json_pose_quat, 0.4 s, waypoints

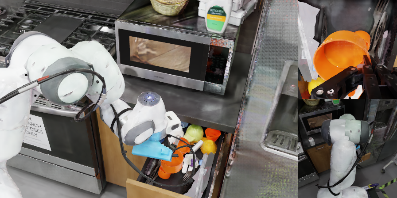R 523 -220 3, 18 -7 -98, -13 99 -9, 4. Camera -221 -540 981, 68 34 -65, 45 -89 0
{"arm": {"position": [0.523, -0.220, 0.003], "rotation": [0.089, -0.071, 0.993, -0.041], "gripper": 0.004}}

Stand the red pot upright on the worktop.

{"arm": {"position": [0.620, -0.163, 0.080], "rotation": [0.075, -0.041, 0.996, -0.036], "gripper": 0.000}}
